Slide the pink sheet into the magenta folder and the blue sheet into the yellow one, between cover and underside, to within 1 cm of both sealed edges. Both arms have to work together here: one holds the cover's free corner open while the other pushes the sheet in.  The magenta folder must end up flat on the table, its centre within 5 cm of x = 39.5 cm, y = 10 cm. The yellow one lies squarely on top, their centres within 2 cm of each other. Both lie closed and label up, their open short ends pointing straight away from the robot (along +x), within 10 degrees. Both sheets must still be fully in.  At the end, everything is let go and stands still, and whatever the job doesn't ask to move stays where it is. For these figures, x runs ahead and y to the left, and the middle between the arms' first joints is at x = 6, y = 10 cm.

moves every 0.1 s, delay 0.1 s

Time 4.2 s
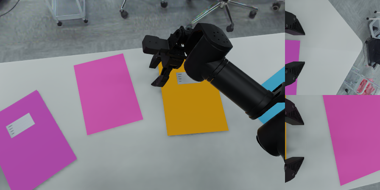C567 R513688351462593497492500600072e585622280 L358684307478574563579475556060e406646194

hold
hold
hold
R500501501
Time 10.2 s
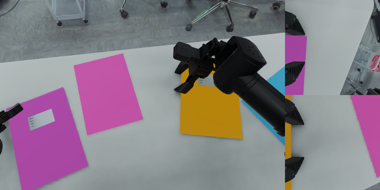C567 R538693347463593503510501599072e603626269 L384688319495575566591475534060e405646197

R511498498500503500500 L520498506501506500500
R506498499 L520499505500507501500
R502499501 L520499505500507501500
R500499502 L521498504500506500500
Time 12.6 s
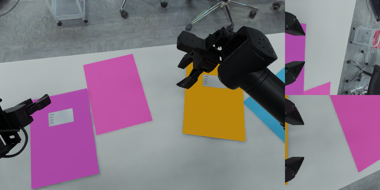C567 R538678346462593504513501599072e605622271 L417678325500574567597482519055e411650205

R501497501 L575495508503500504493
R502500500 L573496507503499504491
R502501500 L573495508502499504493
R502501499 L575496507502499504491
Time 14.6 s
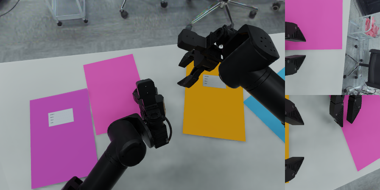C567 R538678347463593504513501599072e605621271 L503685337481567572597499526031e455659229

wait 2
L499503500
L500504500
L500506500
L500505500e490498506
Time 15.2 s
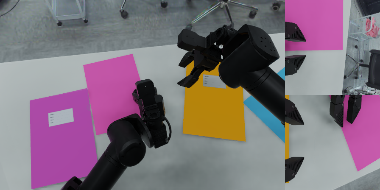C567 R538678347463593504513501599072e605621271 L503686337481567572597499526031e454659229

L500505500e488498508
L499503502
L500504500
L500505500
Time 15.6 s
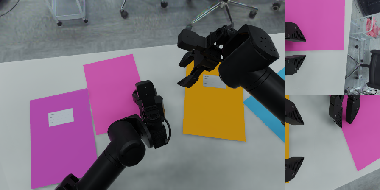C567 R538678347463593504513501599072e605621271 L503687337481567571597499526031e452658231

L501505500
L500506500e492498506
L500506500e490497507
L500500500500500500500
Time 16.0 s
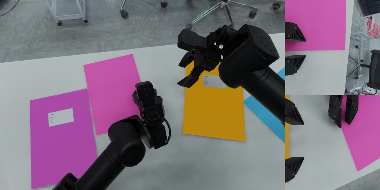C567 R538678347463593504513501599072e605621271 L503689337481567572596499526031e450658231

L500500500
hold
hold
hold
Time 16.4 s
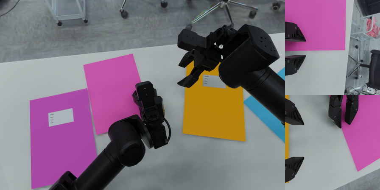C567 R538678347463593504513501599072e606620272 L503689337481567572596499527031e449658232

Re507487504
Re513474507
R503496503e514466509
R502497503e512464509
R505500503e512460509
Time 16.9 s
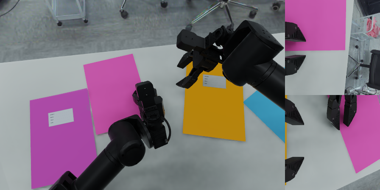C567 R536678346461592503512502599072e609613274 L503689337481567572596499527031e449658232

R509500505e511456509
R510500505501502498500e509453508
R509500504e507453508
R507500502500503500500
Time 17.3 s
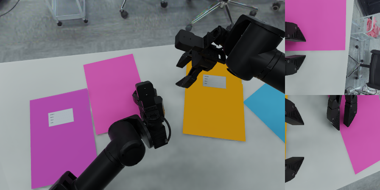C567 R536678346463593503510501600072e611602277 L503689337481567572596499527031e449658232

R508500502500503500500
R504501501e504477502
Re502479503
R504499501
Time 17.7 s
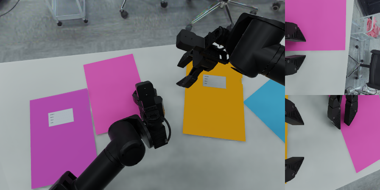C567 R537678347463593504511501599072e612597278 L503689337481567572596499527031e449658232

hold
hold
hold
hold
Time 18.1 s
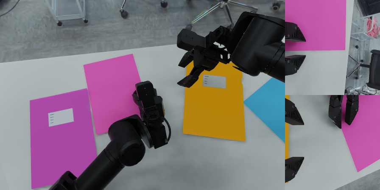C567 R538678347463593504512501599072e612594278 L503689337481567572596499527031e449658232

hold
hold
hold
hold
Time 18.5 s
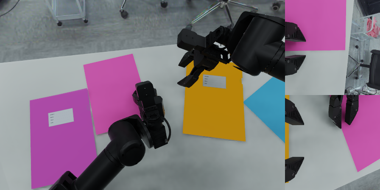C567 R538678347463593504512501599072e612594278 L503689337481567572596499527031e449658232

L500500500501500500495
L500500500501500500495
L500500499500500500485
L500500499500500500487
L501500499500500500482e494497506
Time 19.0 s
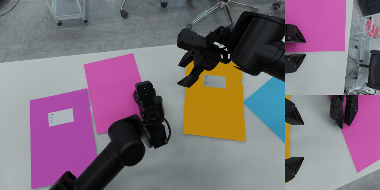C567 R538678347463593504512501599072e612594278 L503688338481567572596499527022e449658232

L500501499500500500487e493497507
R493500499498504502500 L499499500500501501485
R485500499496507504500 L498498500500500501491
R466499497490515508492 L499491498500501500492
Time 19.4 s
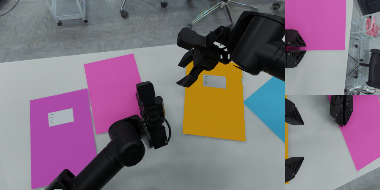C567 R537677347462592504516503599072e610595279 L503688337482567572597499526009e447657233

R453499495485521511492 L499484497500502500492
R441497494482525513487 L504476489501509499492
R438497495480528514491 L510473482501516499492
R435497494479529516488 L522478472501523499492
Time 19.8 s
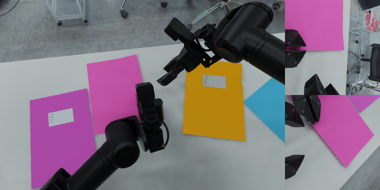C567 R518676345449586499545528585062e600601283 L504684333488568572599500516009e443657233

R436498493479529516492 L533483466502527499492
R437499493479529516489 L540489462502529500492
R436500492479529516492 L543492461501530500492
R436500491479529517489 L528492459501530500492
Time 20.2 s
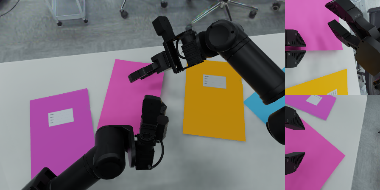C567 R489674342430572503566563541048e585617282 L521679317522568570596499471009e430653233

R437501490479529516492 L511493459501529500492
R441504489481525514491 L486493458501529500492e443475495
R444505488484520513494 L471492456501530500492e431464487
R456511491489513509495 L463495460502527500492
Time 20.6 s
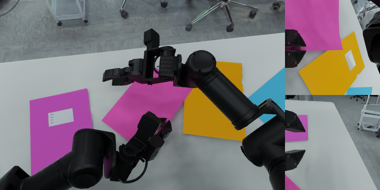C567 R466675340421560514560580497039e577632274 L519678298550568554574499433009e412644231

R464515491494507505500 L467498459502527500492
R474519495497503502500e486500501 L479507464501523500492
R477519494e489495505 L488514469500519500492
R487515498 L497514478499513499492
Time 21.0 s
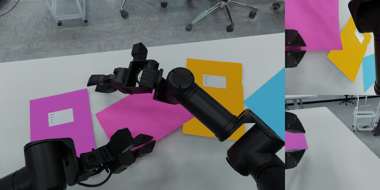C567 R455681337419557516555582488036e570636271 L510681285564567537550501413009e394631225

R490508498 L499511488500507499492
R495503499 L502504495500503499492
R497501500 L501501497
R498499500 L502498498
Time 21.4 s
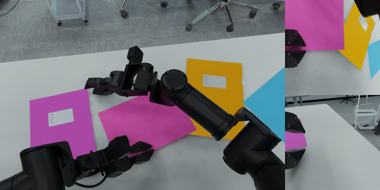C567 R453684337420557516556582488036e568635272 L509685280567568531541501409009e391628223

R498499499 L502497499
R498499499 L502497499
R498499499 L502497499
R498499499 L501498500
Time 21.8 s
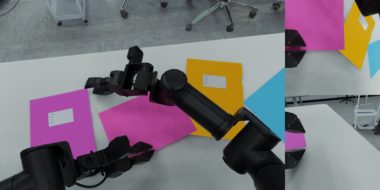C567 R452684337420557516556582488036e567635272 L510685280568567530541500409009e391628223

hold
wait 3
R499501499
R499503498
R499504497
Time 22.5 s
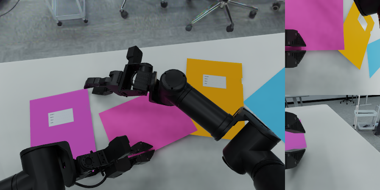C567 R452684337419557516556582489036e567635272 L510685280568567530541500409009e391628223

R499505497
R499505497
R499505498e505496503
R500506498e506495504
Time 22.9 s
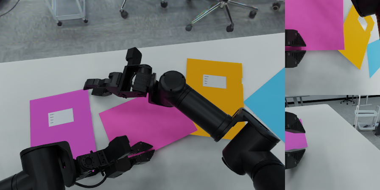C567 R451685336419557515555582488036e567636272 L510685280568567530541500409009e391628223

R502506500
R501505501
R502506501
R501504501
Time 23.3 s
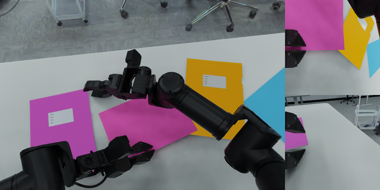C567 R451687335419557515556582489036e568635273 L510685280568567530541500409009e391628223

R501505500
R502507500e504496503
R502507500e505495504
R500500500500500500500
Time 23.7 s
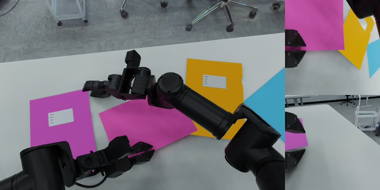C567 R450687335418556515555583489036e568634274 L510685280568567530541500409009e391628223

hold
hold
R501502500
R501502500
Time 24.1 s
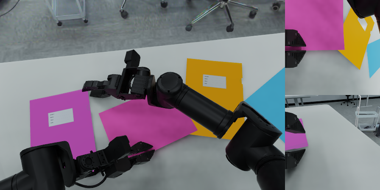C567 R450687335418556516555583489036e568633274 L510685280568567530541500409009e391628223

R501502500
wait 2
R499501500500500499500
R498501500500501498500
R494500499
R491499498
R490497497
R491495498
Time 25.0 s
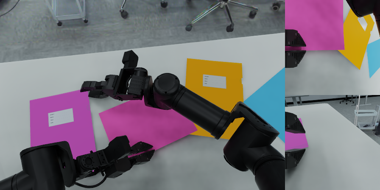C567 R447687335419557516556582488036e566633275 L510685280568567530541500409009e391628223

R489491498502499500500e498492507
R486488497504498500500e498491508
R488486496513493502495
R489484494520490504495
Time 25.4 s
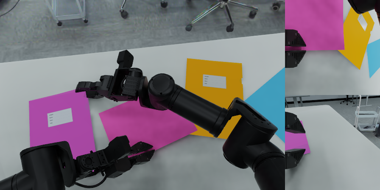C567 R443683333418554518554584497035e567631276 L510685280568567530541500409009e391628223

R493486492522488505492
R493485491524487506494
R494485491522487502491
R492483490520487499493
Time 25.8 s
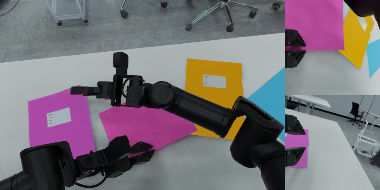C567 R440678330411542518546584529028e570630277 L510685280568567530541500409009e391628223

R490477491515488492486
R491477491509490486489
R491477495506493491487
R493485498504496496492e495483510
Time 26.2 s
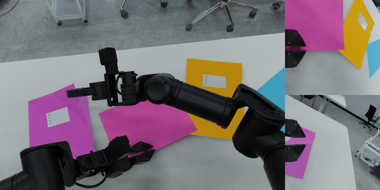C567 R437670327414550512548571551012e569624281 L510685280568567530541500409009e391628223

R498497499501499498488e499490506
R499498501501500499493
hold
hold
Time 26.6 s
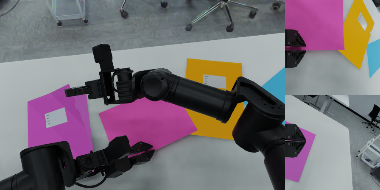C567 R437670326415551512550570552001e568621283 L510685280568567530541500409009e391628223

R500498501
R500498500
hold
hold
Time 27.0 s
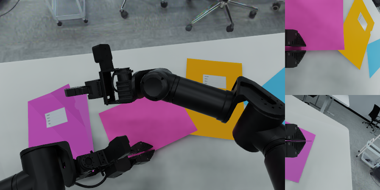C567 R437669326415551512549569552001e568620283 L510685280568567530541500409009e391628223

hold
hold
R503499504500503500500 L500497500500498502492
R506498507500507500500 L500495500500496504492
R512498512500514500500 L503488500499493507492
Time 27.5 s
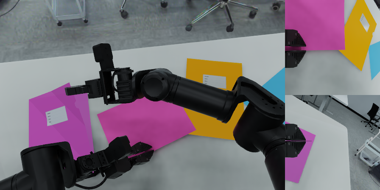C567 R438669328416552516552569551001e569621283 L509685280565569532543500410009e393629224

R517497515500520500500 L503484501499489511492
R521496518501525500500 L504479503500488512492
R522496519501527500500 L503479504500488511492
R520496516500524501500 L502485506500491508492
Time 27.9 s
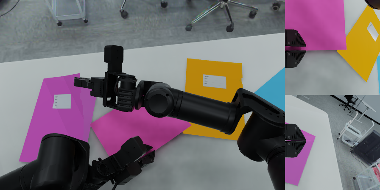C567 R447667339429552547568566530001e572628278 L510679279546580539558506419009e403636233

R517496515500522501500 L502490505500493506492e517499524
R511497510500516500500 L501496503500497503492e503492516
R505499504500510500500
R501499501500504501500
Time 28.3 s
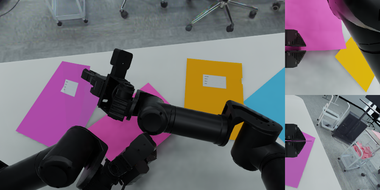C567 R453665345443552564574566513001e570633275 L510676280539582541563509423009e408638240

R499501498e500498502
R499502499e501497503
hold
hold
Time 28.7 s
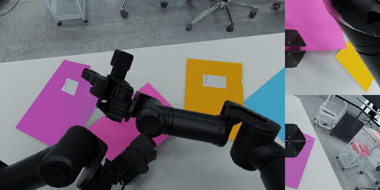C567 R453665344442551564573567512001e570633275 L510676280539583541563509422009e408637240

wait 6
R500501499 Le496494504
Le496493505
L496500503
L494501504501500501492
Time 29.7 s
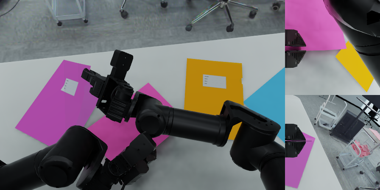C567 R453665344442551563573567512001e570633275 L510676280539583540562509422009e407636240

R502502500e502496503 L487502509502500502492
R503504500e503496503 L482502513503501502492
R505506501 L479503515504500500492
R506508501 L480505513504500499492
